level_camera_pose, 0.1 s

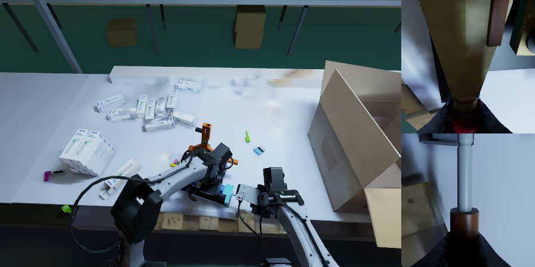R 204 783 289, -13 93 33, 33 -28 90, 20. L 54 786 344, 21 98 5, 34 -12 93, 20. Camera 872, -1 78 62, 100 1 0
R551696322487593533533472590020 L514696336521598505534488593020

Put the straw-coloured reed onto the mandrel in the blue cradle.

R550696323488593533533472590000 L513696337521598505534488593000
